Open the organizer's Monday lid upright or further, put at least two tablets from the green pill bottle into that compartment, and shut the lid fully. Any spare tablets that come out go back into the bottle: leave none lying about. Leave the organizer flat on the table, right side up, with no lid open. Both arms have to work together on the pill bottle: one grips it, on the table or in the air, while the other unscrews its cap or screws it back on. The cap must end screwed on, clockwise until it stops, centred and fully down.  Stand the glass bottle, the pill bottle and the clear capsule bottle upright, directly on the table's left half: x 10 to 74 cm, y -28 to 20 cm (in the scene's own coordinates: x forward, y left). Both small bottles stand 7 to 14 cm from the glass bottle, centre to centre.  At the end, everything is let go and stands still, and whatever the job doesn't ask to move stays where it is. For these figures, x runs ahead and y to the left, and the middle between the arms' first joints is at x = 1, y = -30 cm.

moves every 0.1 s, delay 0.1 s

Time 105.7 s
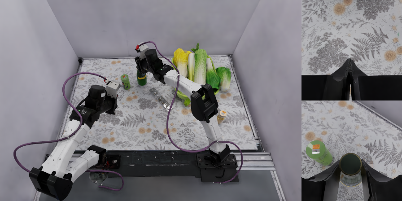C558 R476685426443538573578499562030 L450687358532564570591501458000

R494531494496498498490
R494530494496498498490
R494528494496498498490
R494528493496498498490
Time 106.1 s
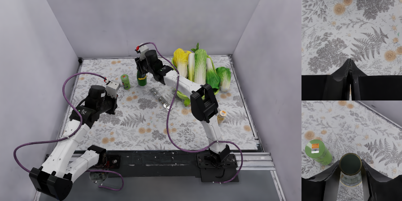C558 R476686426443538573578499562030 L450687358532564570591501458000

R494529493495498498490
R494529493495498498490
R495527493495498498490
R495522495496498498490
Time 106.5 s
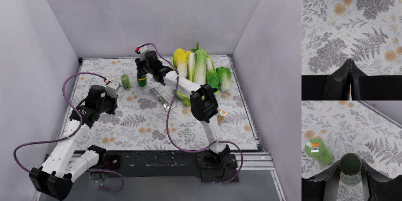C558 R476688426443539572578499562030 L450687358532564570591501458000

R496515497497499499490
R498506499
hold
hold
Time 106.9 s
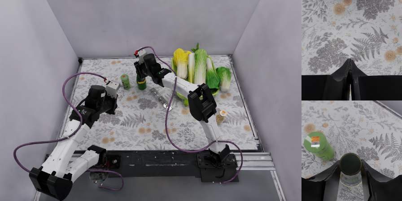C558 R475693424442541570577499564030 L450687358532564570591501458000

hold
hold
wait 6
R501499500500500500537
R501499500500500500537
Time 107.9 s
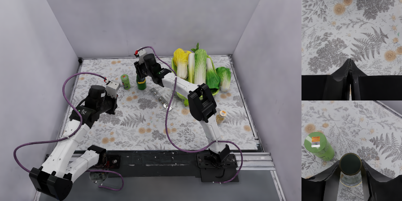C558 R475693424442541570577500563030 L450687358532564570591501458000

R501499500500500500535
R504508496497500497500
R506512495495500496500
R506513495495500496500
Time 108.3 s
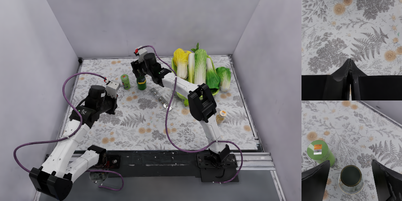C558 R473689426441536572577500563065 L450687358532564570591501458000

R506513495495500496500
R508511492495500496500
R509508490496500497500
R515499483497500498500
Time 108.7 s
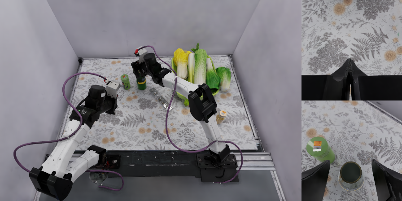C558 R474690425441538571577500563065 L450687358532564570591501458000

R520495477
R527488470498500498500
R530480467
R534485467497503498510
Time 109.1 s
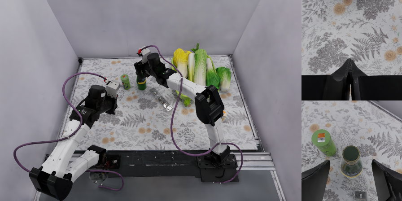C558 R480684418442539571577500563065 L450687358532564570591501458000

R536493470495505498510
R535506474493506497507
R538522477491509495500
R541531478489511494500
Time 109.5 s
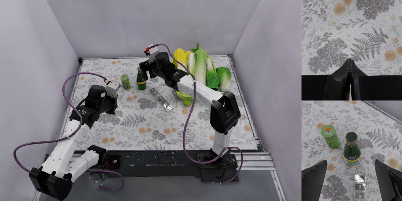C558 R489673407442537572578502562075 L450687358532564570591501458000

R544534477489512494500
R535530485491510495500
R537526486492511496500
R539526486492512496500
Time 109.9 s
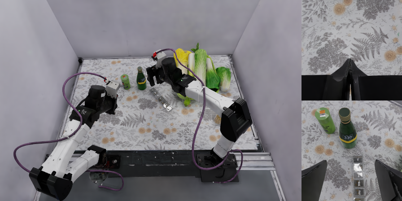C558 R499675399448542574582504556075 L450687358532564570591501458000

R546531481490513495500
R537528486491511495500
R538526486492512495500
R539529484491512495500
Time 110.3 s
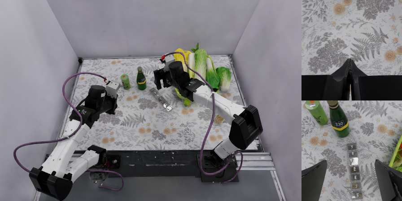C558 R509675394454545576587505549075 L450687358532564570591501458000

R546535479489513494500
R538531484490511495500
R538528485491512495500
R539530483490512495500
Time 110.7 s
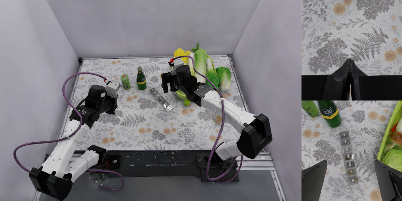C558 R519677388461549578591507541075 L450687358532564570591501458000

R546535478488513494500
R538532483489511494500
R538529483490511494500
R539531482489511494500
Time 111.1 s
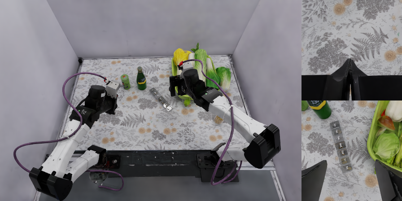C558 R529678382467552579594509533075 L450687358532564570591501458000

R546536477487513493500
R539533482489511493500
R538531481489511494500
R539533480488511494500
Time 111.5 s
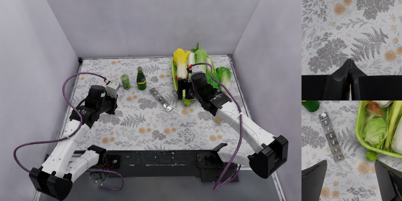C558 R539679376474555579596509525075 L450687358532564570591501458000

R545536476487513493500
R537532480488511493500
R537531479488510494500
R538532479487511494500
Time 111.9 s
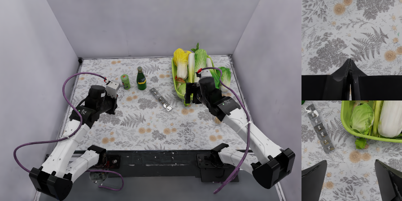C558 R549680370482558579598510516075 L450687358532564570591501458000

R545535475485512493500
R534532479486509494500
R534532477486509494500
R535533476485508495500
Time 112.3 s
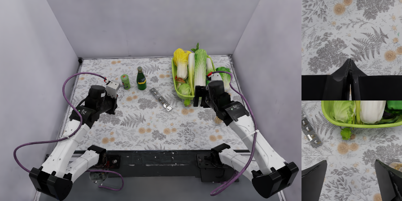C558 R560681364491561578599509505075 L450687358532564570591501458000

R541534472484510495500
R532531477486507495500
R530530476486506495500
R531531475485505495500
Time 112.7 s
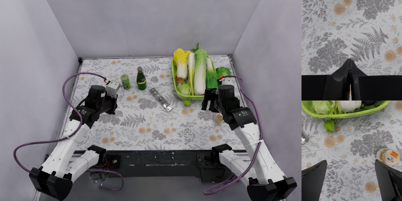C558 R571683358500564577599509493075 L450687358532564570591501458000

R538533472483507496500
R531530476485505496500
R527533476485503497500
R523537478485502497500
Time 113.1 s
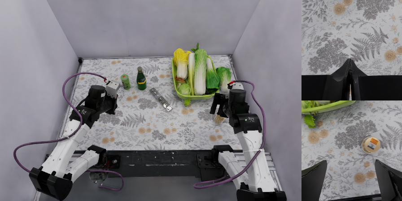C558 R581685351509568573598506482075 L450687358532564570591501458000

R524538478485502498500
R518533483486501499500
R509533489488498500500
R503534493489497500500
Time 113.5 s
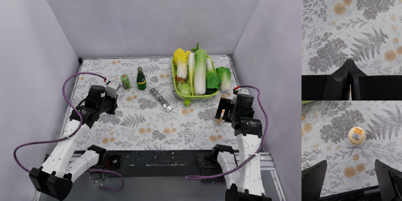C558 R589690346515571568597503475075 L450687358532564570591501458000

R502536494490497500500
R503531496492498500500
R504526498494499500500
R504524500494499500500
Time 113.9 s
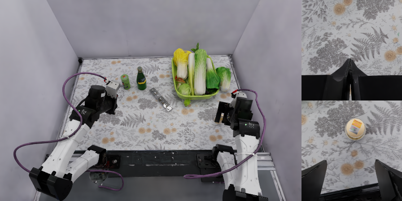C558 R589696344514574565597502477075 L450687358532564570591501458000

R503523501495499500500
R502524501494499500500
R502524501495499500500
R502521501495499500500
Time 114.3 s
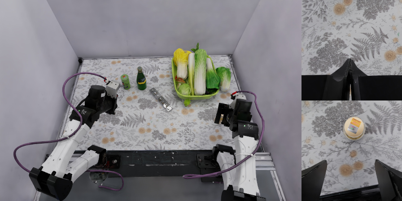C558 R589699344514574565597502477075 L450687358532564570591501458000

R502518501495499500500
R502515501495499501500
R502515501494499501500
R501515500494499501500
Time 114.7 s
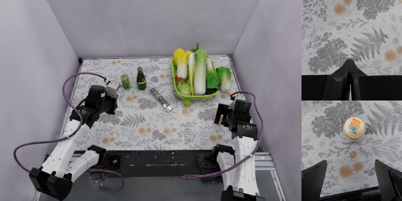C558 R589700344514574566597502477075 L450687358532564570591501458000

R501515500494499500500
R501514500494499500500
R501511499495500500500
R501505500
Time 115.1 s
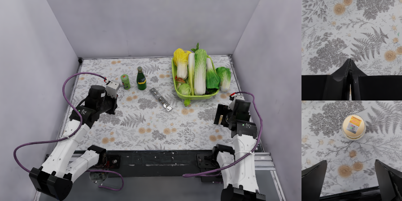C558 R590703344513577563597502478075 L450687358532564570591501458000

hold
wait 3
R501503502
R502506504
R504517513
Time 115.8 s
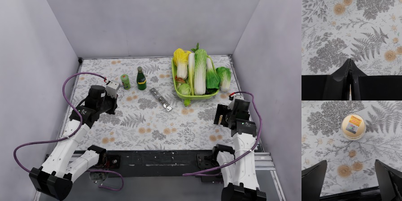C558 R590704344513577562597501478075 L450687358532564570591501458000

R506526520
R508530525
R508525527501500499500
R507516527504500498500
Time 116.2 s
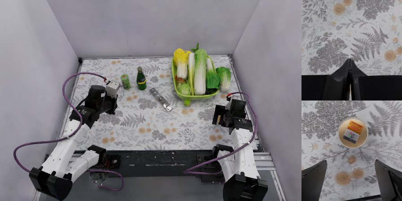C558 R591714348512581558597501478075 L450687358532564570591501458000

R506507524505500498500
R506505520505500498500
R505505516504500498500
R505506513503500498500
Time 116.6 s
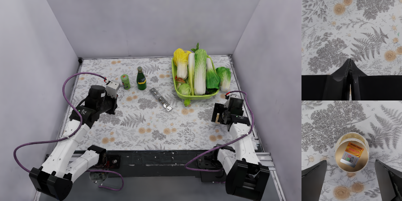C558 R592718354513580559597501477075 L450687358532564570591501458000

R503506511
R504505510
R503503508
R502503507
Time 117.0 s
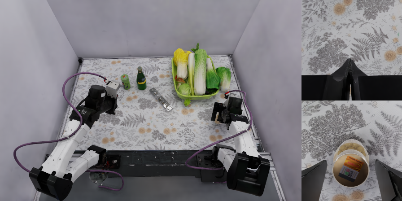C558 R593721356514579559597500477075 L450687358532564570591501458000

R502504507
R502503506
R502502504
R501500502
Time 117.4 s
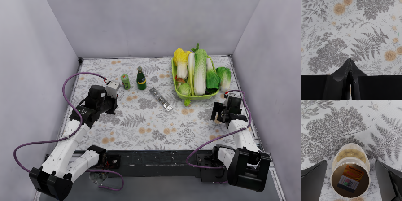C558 R594723358514579559597500477075 L450687358532564570591501458000

R501498502
hold
hold
hold
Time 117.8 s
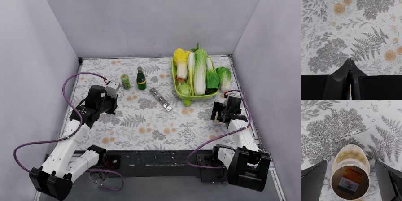C558 R594722358514579560597500477075 L450687358532564570591501458000

R500499500500500500460
R500499500500500500460
R500499500500500500460
R500499500500500500460
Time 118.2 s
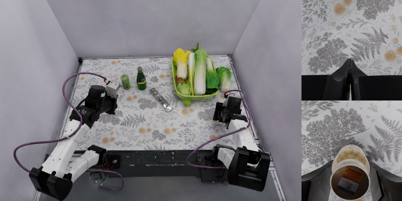C558 R594722358514579560597500477051 L450687358532564570591501458000

R500499500500500500460
R500499500500500500460
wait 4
R500495500
R500491500
R500477500
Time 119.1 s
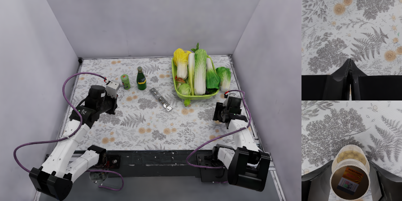C558 R594722358514579560597500477051 L450687358532564570591501458000

R500462502
R495449505502498500490
R488445504501496500490
R473461502499490501490
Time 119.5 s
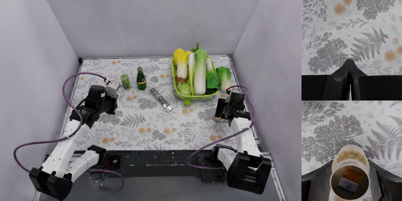C558 R594711360514577562597500478051 L450687358532564570591501458000

R460476502496486501490
R460490501496486501490
R459494503496487501490
R460493506498487501490
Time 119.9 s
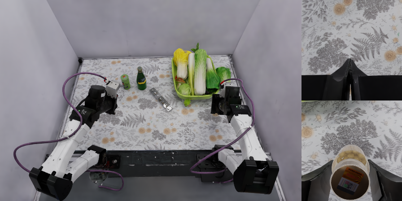C558 R583704361505578562600499493051 L450687358532564570591501458000

R458492509500487502490
R455490512501486502490
R454490513501486502490
R454489515502485502490
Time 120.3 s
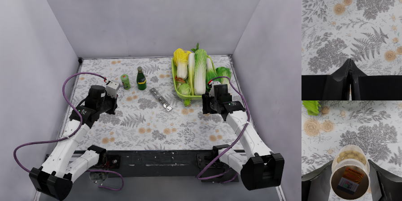C558 R570703363495580560599499510051 L450687358532564570591501458000

R453488516503485502490
R453488517503485502490
R452487517504485503490
R451486518504484503490
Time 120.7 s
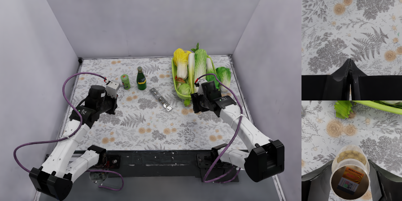C558 R557703365485581556596499528051 L450687358532564570591501458000

R450487518504484504490
R449486518504483504490
R447488519504484504490
R446489519503485504490
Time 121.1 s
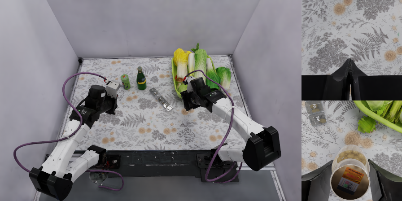C558 R544702369477581554591499541051 L450687358532564570591501458000

R445489520503486504490
R458490515503490504490
R459491516503492504490
R458492516503493503490
